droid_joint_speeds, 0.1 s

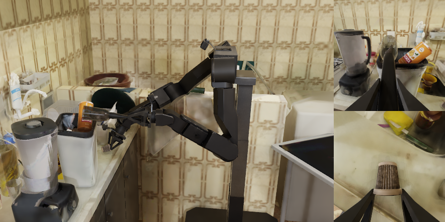R joints -51 -8 66 -32 -47 -7 38, 592 98 34, 47 30 -83, 55 -84 1, 41. L joints -3 -12 26 122 19 -5 -31, 394 388 333, 98 20 5, 20 -98 1, 25. Camera 15 1776 880, 15 -93 -34, -99 -15 0

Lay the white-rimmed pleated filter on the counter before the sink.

[0.06, 0.16, 0.01, -0.39, 0.02, -0.18, 0.19, 0.38, 0.31, -0.13, -0.04, 0.26, 0.03, 0.19, -1.10, 1.00]
